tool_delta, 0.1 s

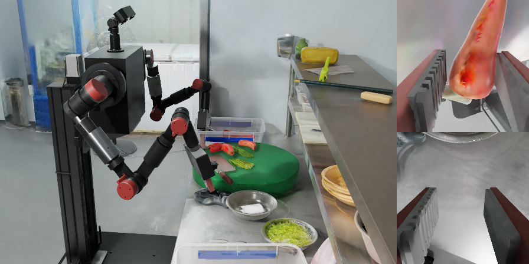R 39 731 1448, 32 94 11, 32 0 -95, 29. L 22 846 2145, -7 93 -37, -18 -37 -91, 29. Camera 875, 0 34 94, 100 0 0

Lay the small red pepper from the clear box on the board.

R500500500500500500499 L500500500500500500492
